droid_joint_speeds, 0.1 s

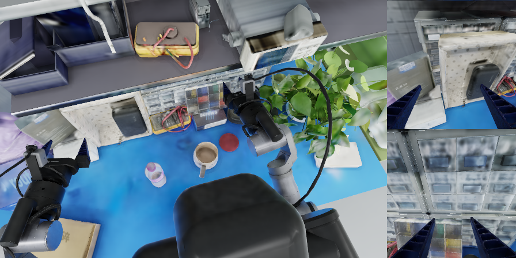R joints -14 -15 -4 -119 -12 46 -84, 551 -247 254, 98 7 -20, 7 -100 -1, 62. L joints 10 41 29 -135 58 49 91, 438 331 316, 93 -23 -27, -23 -97 3, 103. Camera 88 27 1021, 38 -10 -92, -26 -97 0

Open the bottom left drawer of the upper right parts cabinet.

[-0.18, 0.32, 0.09, 0.39, 0.39, -0.26, 0.02, 0.50, 0.00, 0.00, 0.00, 0.00, 0.00, 0.00, 0.00, 0.00]
